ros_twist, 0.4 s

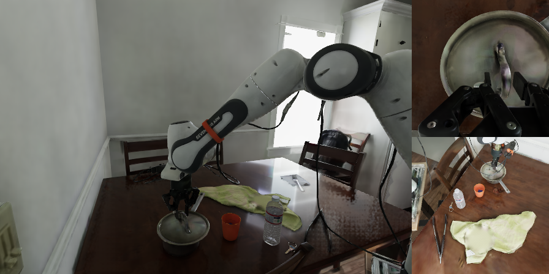R 651 94 129, 0 -2 -100, -41 -91 2, 33. Camera 175 567 572, 60 -77 -22, -78 -62 3

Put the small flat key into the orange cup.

twist: {linear: {x: -0.036, y: -0.041, z: 0.092}, angular: {x: 0.03, y: 0.01, z: -0.11}}
gripper: {position: 0.033}
